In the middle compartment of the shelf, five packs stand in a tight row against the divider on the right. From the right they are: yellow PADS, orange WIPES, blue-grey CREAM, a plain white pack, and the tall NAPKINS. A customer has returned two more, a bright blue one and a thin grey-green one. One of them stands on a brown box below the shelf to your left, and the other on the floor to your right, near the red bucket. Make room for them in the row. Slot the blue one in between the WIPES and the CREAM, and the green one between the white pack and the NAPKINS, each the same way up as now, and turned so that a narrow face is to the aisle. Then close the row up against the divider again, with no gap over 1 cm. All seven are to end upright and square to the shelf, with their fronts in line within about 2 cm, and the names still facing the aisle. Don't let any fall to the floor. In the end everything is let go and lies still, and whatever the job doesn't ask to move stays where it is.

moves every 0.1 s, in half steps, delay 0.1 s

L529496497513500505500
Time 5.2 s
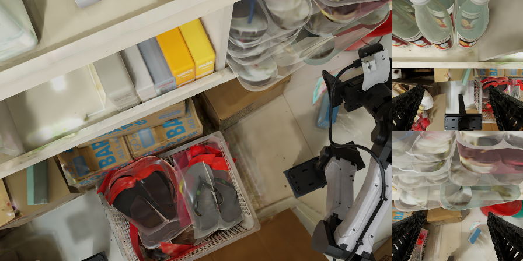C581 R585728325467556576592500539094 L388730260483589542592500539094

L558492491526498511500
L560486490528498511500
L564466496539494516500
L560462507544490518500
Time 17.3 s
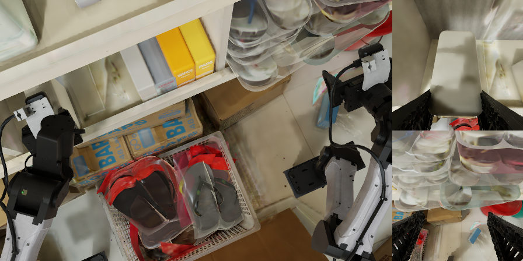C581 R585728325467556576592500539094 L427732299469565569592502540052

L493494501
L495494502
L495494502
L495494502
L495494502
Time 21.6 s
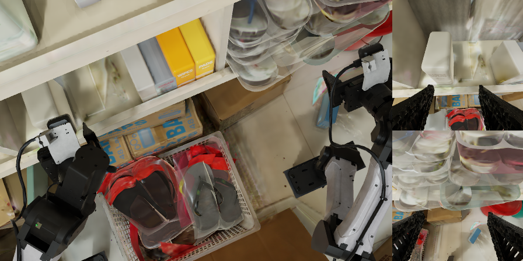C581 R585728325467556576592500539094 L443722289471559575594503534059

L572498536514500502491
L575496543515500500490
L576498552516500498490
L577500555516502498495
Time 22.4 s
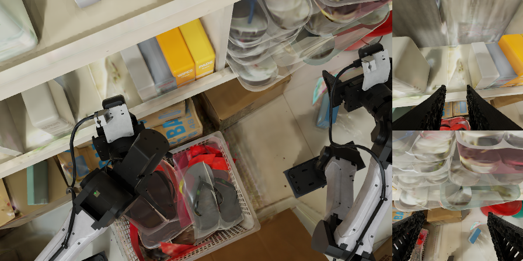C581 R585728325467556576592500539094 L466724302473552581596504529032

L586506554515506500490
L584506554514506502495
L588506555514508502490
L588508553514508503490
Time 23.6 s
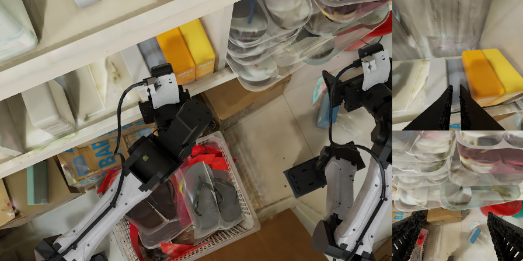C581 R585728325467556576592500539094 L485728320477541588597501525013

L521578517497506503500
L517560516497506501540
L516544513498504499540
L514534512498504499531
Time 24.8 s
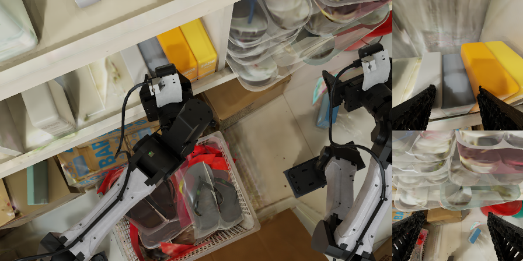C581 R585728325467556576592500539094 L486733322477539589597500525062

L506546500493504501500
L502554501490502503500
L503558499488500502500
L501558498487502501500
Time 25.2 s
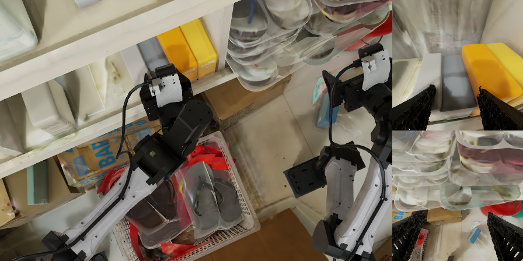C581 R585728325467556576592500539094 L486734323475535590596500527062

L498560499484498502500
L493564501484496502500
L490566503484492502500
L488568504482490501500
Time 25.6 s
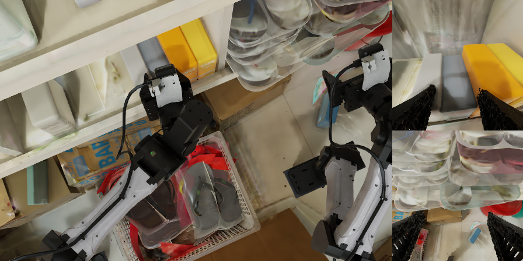C581 R585728325467556576592500539094 L486734323474535590596499528062

L488568504482492501500
L489568500481496503500
L492568499480498502500
L492568499479498504500
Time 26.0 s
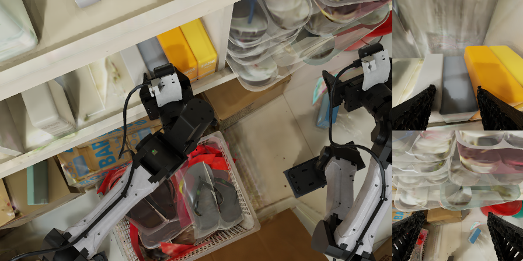C581 R585728325467556576592500539094 L485734324472534590595498531062

L492568499479498504500
L492568499479498504500
L492568499480498502500
L494568500480498502500
L485568494480498502500
L476568490479498504500
L469568485479500504500
L463568480479500504500
L457568478476500505500
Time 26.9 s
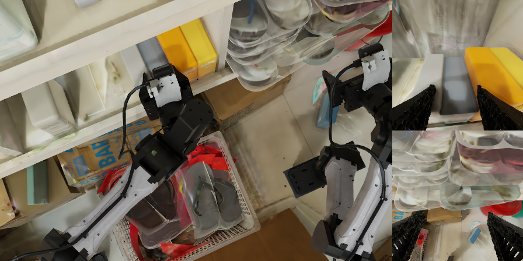C581 R585728325467556576592500539094 L485733324473532591595494531062

L454570475475500509500
L458572476473498513500
L463574479472498515500
L473558481469504518500
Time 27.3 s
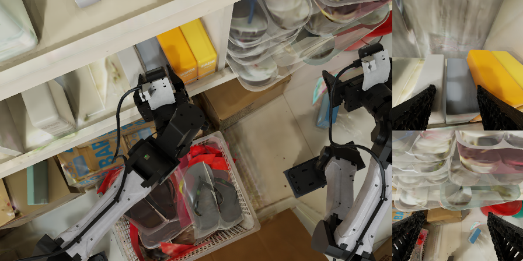C581 R585728325467556576592500539094 L483733323474531592595490530062

L480540481471510518500
L487522480471516518500
L491506479472520517500
L500502483474518515500
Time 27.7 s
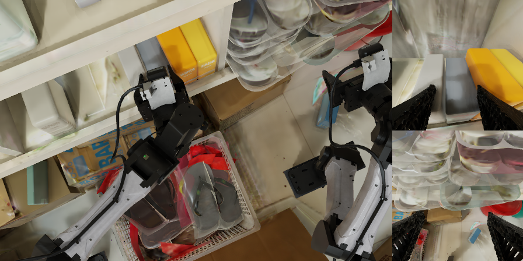C581 R585728325467556576592500539094 L484733323478534591597494525062

L508496486478514513500
L516498492483508510500
L528502501488506508500
L524502499491504505500
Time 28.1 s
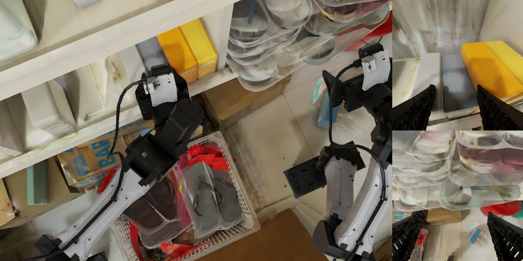C581 R585728325467556576592500539094 L486734324481539590598499521062

L514502493492504503500
L513508490493504501500
L511518489495504502500
L511526489495504502500
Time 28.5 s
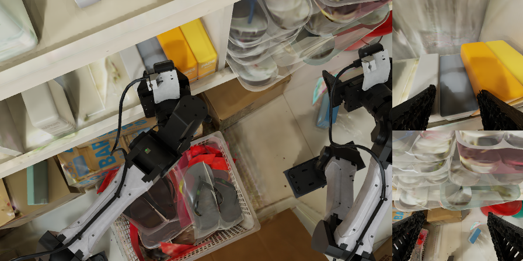C581 R585728325467556576592500539094 L486734324479540589597501522062

L511536489495504502500
L509542489493502501500
L505548489491500501500
L505552489487500501500
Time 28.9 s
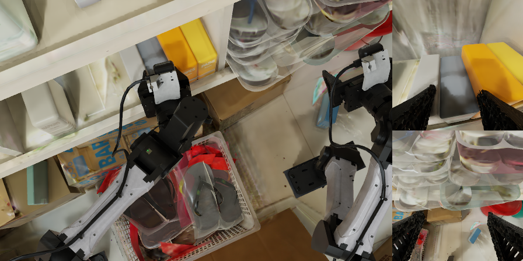C581 R585728325467556576592500539094 L485734325477536591597500525062

L500556489485498500500
L497560490484494502500
L495564491484490502500
L493568491484486502500
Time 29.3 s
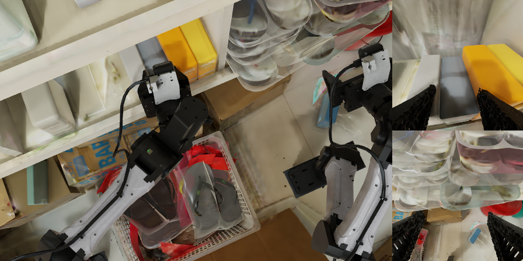C581 R585728325467556576592500539094 L485734325476535591596499526062

L493568491483488504500
L497568490481492503500
L498568488479496504500
L500568489478498506500
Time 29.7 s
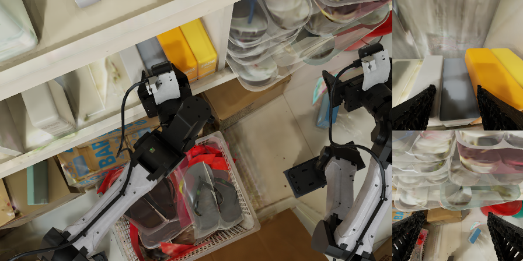C581 R585728325467556576592500539094 L484734325472533590595496531062

L501568487478500506500
L501568487478500506500
L501568487478500506500
L501568487478500506500
L501568487478500506500
L492568484478500506500
L485568479478500506500
L476570475478500506500
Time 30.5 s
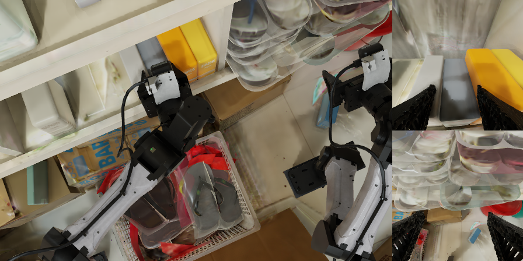C581 R585728325467556576592500539094 L484734325472533590595496531062

L469570470477500508500
L463570468475500509500
L457572467471500512500
L460574471471500514500
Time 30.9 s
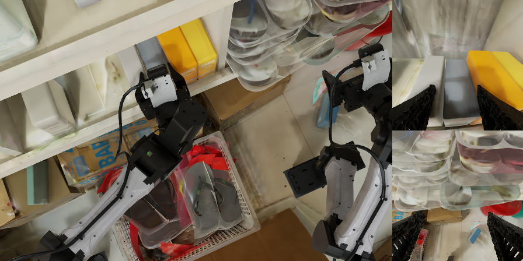C581 R585728325467556576592500539094 L483733324474531591595491530062

L464576472470500516500
L476558475469506518500
L482540475469510518500
L489524474469516518500
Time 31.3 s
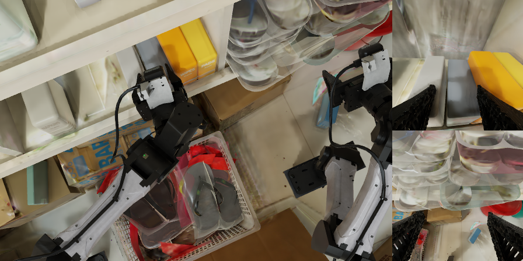C581 R585728325467556576592500539094 L482733323475531592595491529062

L495506474471520518500
L503502477474518515500
L509496482480516513500
L519498490483510510500
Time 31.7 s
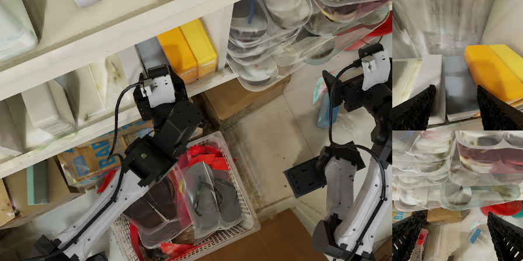C581 R585728325467556576592500539094 L484734323480537591597498523062

L531500498486506507500
L527500498491504505500
L515502491492504503500
L512508486493506501500
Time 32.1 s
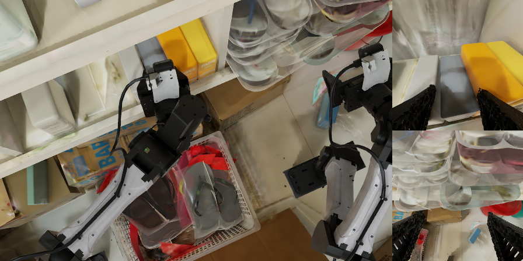C581 R585728325467556576592500539094 L485734325479539590597501522062

L512518486493504501500
L512526486493504501500
L510536485493504501500
L508542486493502501500
L505548487491500501500
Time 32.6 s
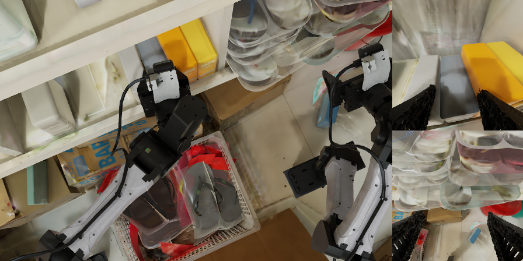C581 R585728325467556576592500539094 L485734325478536590597500524062

L503552486488500502500
L501556487486496503500
L496560488484494502500
L494564489484490502500
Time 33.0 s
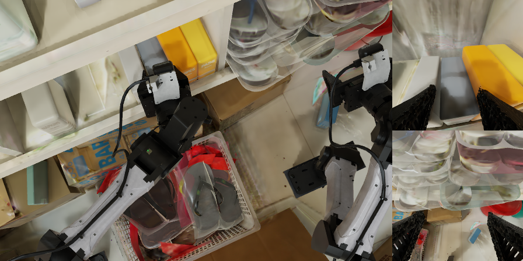C581 R585728325467556576592500539094 L485734325477535591597499525062

L489568491483486504500
L491570490481486503500
L494568489481490505500
L499570487478496506500
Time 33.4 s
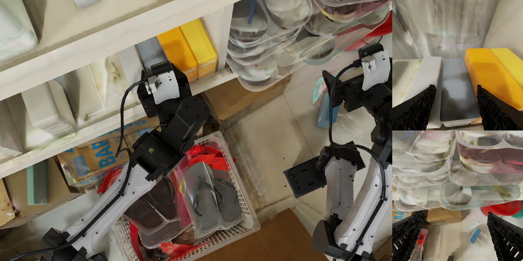C581 R585728325467556576592500539094 L484733325472533590595496531062

L499570487478498506500
L501570487478500506500
L501570487478500506500
L501570487478500506500
L502570486478500506500
L502570486478500506500
L504534484477504508493
L510498480477508508493
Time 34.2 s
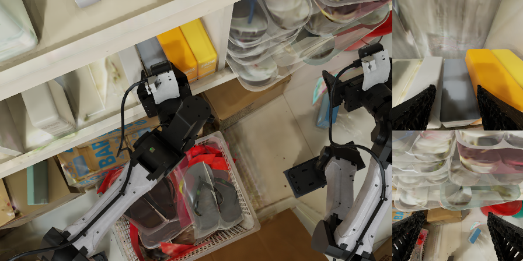C581 R585728325467556576592500539094 L484734325472533590595496531059

L509500482478508506461
L508502481483506504465
L500504483488504502482
L500496485493500501500
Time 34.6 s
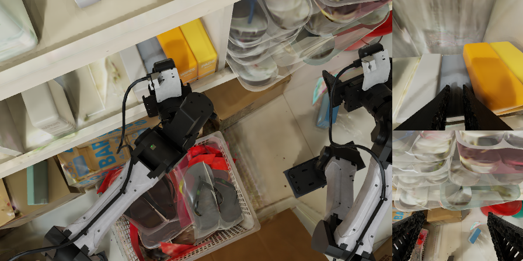C581 R585728325467556576592500539094 L485735325474540588596502528021

L497490486
L497490486
L501500487496502500500
L506510490497506501500
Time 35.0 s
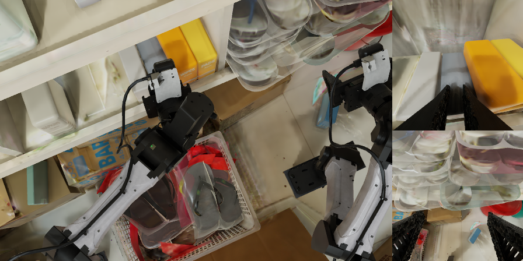C581 R585728325467556576592500539094 L485735324474541587596502528021

L510520491499510502500
L514528493499512502500
L512526492497512501500
L510526491494510504500
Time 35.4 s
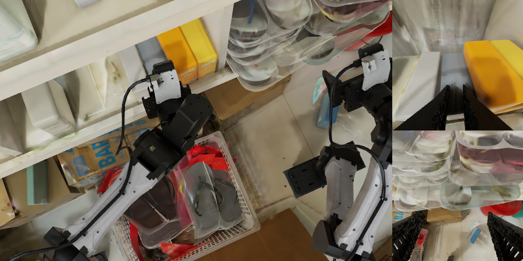C581 R585728325467556576592500539094 L485735324475539589596499528021

L510526491492508503540
L508526490492508503540
L505528489491508507523
L508528490491508505500
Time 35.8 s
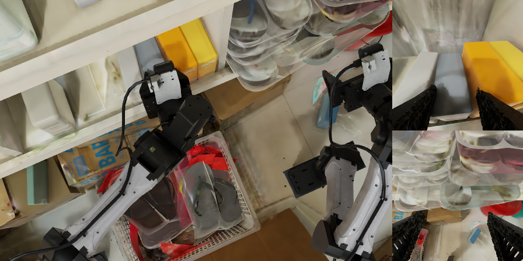C581 R585728325467556576592500539094 L485736324475538589596499528060

L508524490492508503500
L510520491492510503500
L512516492493510501500
L511512494495508502500
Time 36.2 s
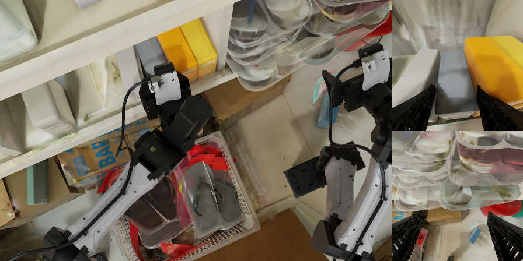C581 R585728325467556576592500539094 L485738324474540588596502527061

L511508494496508500500
L510502496498508499500
L508502497
L506500500
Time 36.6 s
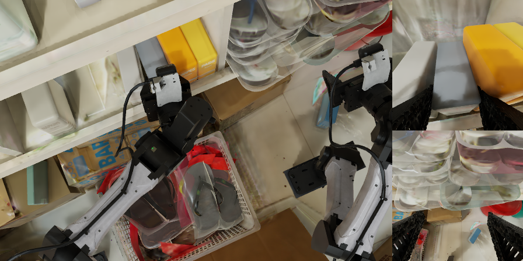C581 R585728325467556576592500539094 L486744323476545586597506524061

L506494502507500494500
L500480506512494492500
L494472510515488491500
L489476511515484491500
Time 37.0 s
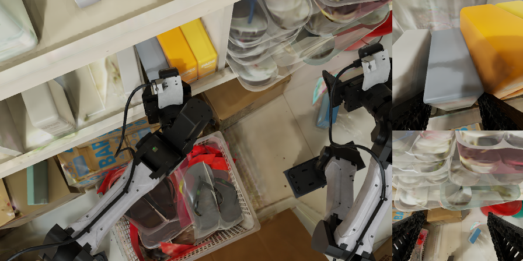C581 R585728325467556576592500539094 L486746322478547586597507522062

L486480514514482493500
L481484514514478493500
L481482514515478495500
L481482514515480495500
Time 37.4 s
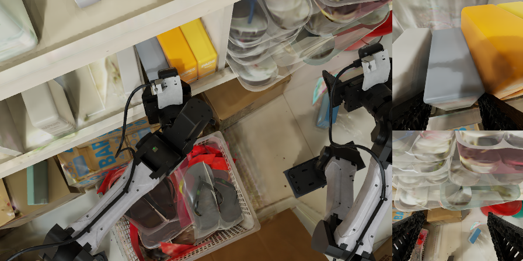C581 R585728325467556576592500539094 L486747322477547585597505523062

L483478515514482497500
L484476513514482497500
L484476513514482497500
L484476513513482499500
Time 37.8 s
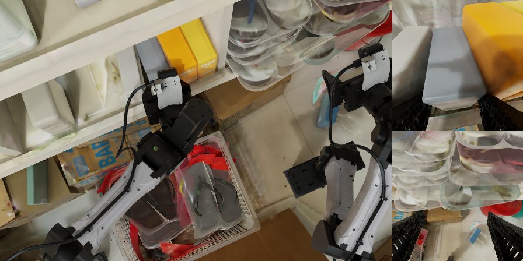C581 R585728325467556576592500539094 L486747322476547585597504525062

L485476511513484499500
L487476510512488498500
L489478506510492497500
L493482506507496499500
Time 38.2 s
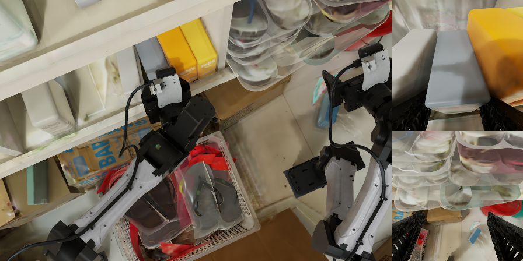C581 R585728325467556576592500539094 L485746323472544585595504530062

L494486504505496498500
L496488505
L497492503
hold
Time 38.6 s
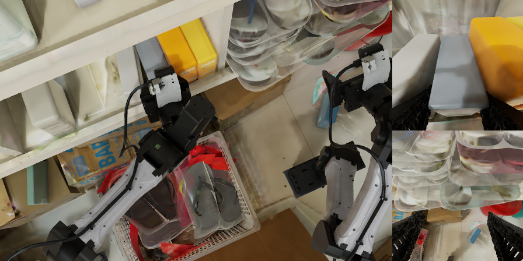C581 R585728325467556576592500539094 L484744324470542586595502532062

hold
hold
L503504499
L503504499
L503504499
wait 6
L500504500497502501460
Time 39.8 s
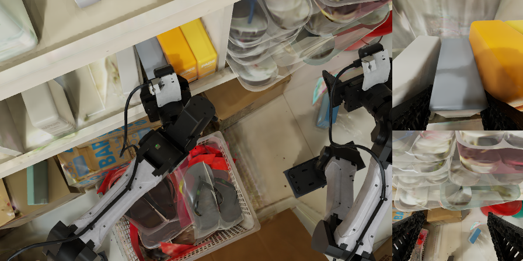C581 R585728325467556576592500539094 L484744324470541586595502532062

L500504500497502501460
L498504499499500502460
L501504498499502502460
L499502497499502502460
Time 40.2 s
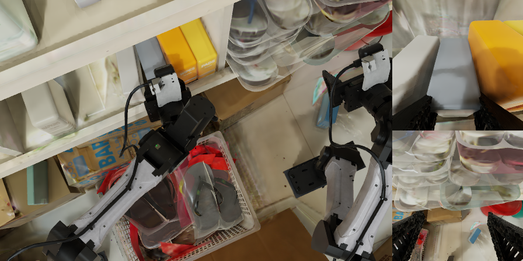C581 R585728325467556576592500539094 L484744324471542586595501531044

L498502499499500502460
L483502493499492502490
L468500487499484502490
L452500480499480502490
L439500475498480504490
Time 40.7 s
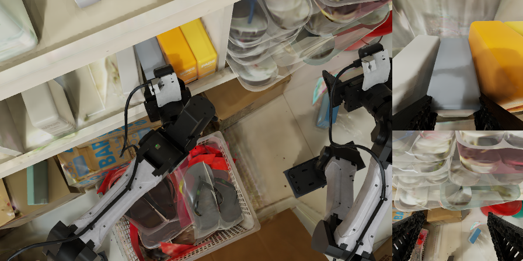C581 R585728325467556576592500539094 L484744324470541586594499533044

L428502471495482507490
L420502468494484509490
L420502470494486509490
L433502475496488509490
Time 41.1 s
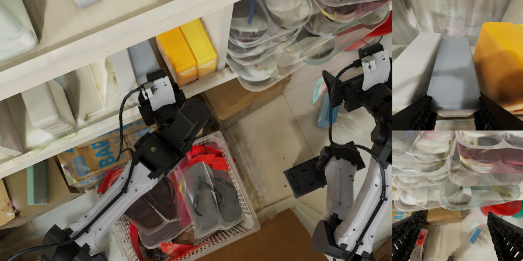C581 R585728325467556576592500539094 L479744321467542585593498537044

L439500480496490509490
L445500482496490509490
L443500481496492509490
L441500480494492509490
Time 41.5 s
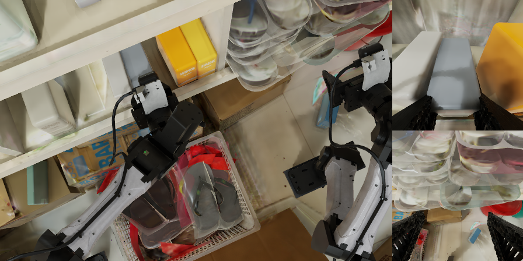C581 R585728325467556576592500539094 L476744320467541585593497537044

L441500480494492510490
L442500483494492510490
L450500484494494510490
L455500484493494512490
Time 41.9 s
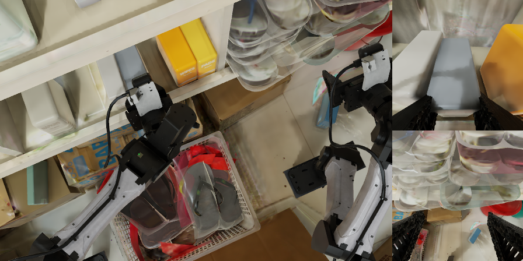C581 R585728325467556576592500539094 L473744319467542585592496538044

L458500485493494512490
L460500486495494511490
L460500486494494510490
L460500486494494510490
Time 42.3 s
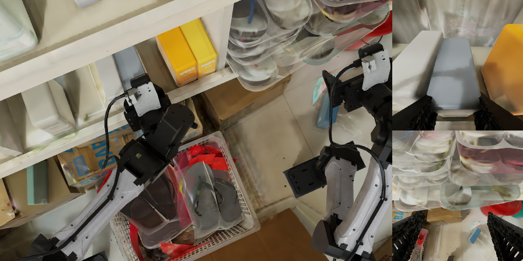C581 R585728325467556576592500539094 L473744319467541585593497538044

L466500488494494510490
L474500489496494509490
L484498491497496507490
L492498493
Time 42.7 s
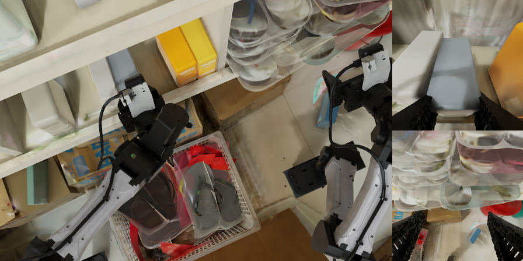C581 R585728325467556576592500539094 L469744318464542583592501540044

L495498496
L497496497
L497496497
hold
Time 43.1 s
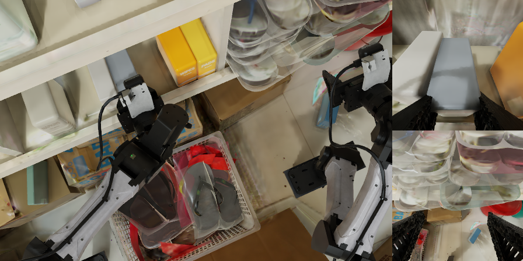C581 R585728325467556576592500539094 L468744318463542583592502540044

hold
hold
hold
hold
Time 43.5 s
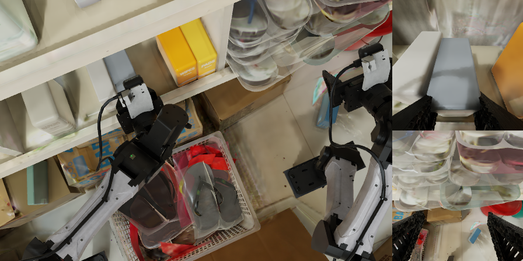C581 R585728325467556576592500539094 L468744317462542582591503540044

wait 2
R526518495492512499500 L502498501501500498517
R551534491484522498500 L502498501501500498517
R552538489481522499500 L502498501501500498516
R550550484477522499500 L507498505
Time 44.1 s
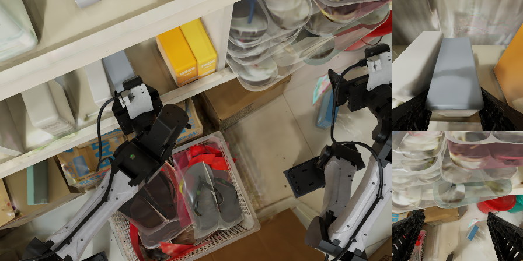C581 R592730325478559578596500527094 L467745317461542582591505541060

R550556479474520500500 L509496506504502495500
R542552481476518501500 L509496506504502495500
R551560480472520499500 L512492487502502494500
R554566479470522501500 L516486470502502494500
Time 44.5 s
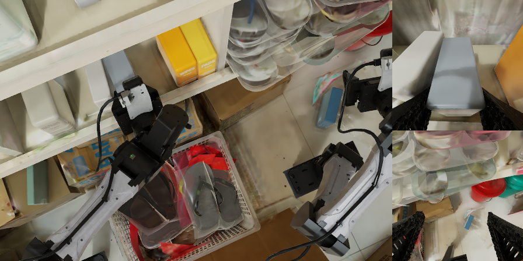C581 R600735323487565575599501516094 L467745317461542582591505541060

R552562478472522499500 L515484463
R555570477470524499500 L519480447
R554576479470526499500 L522480435
R549570481473524498500 L519486438
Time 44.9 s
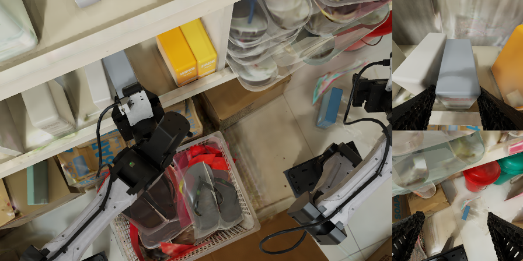C581 R608744321496574567600503503094 L469741311462542583591502541060

R552570489476526497500 L496498431499500502505
R554568496478530495500 L473508424499498502505
R550566499480530496500 L465512427
R546566504482526497500 L461506432500498500508
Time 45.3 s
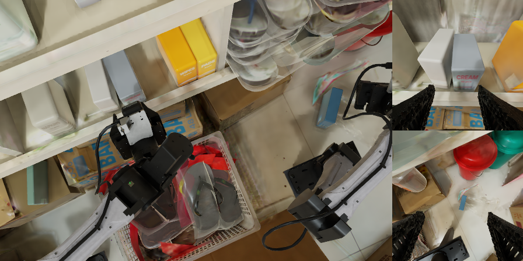C581 R614755319503582557600502491094 L466741300462542583591503541064

R540564508484520498500 L456510437501498498508
R536570508486518498500 L449520434497500501505
R527550507490514498500 L466516452
R522556509491512496500 L468514452500502500508
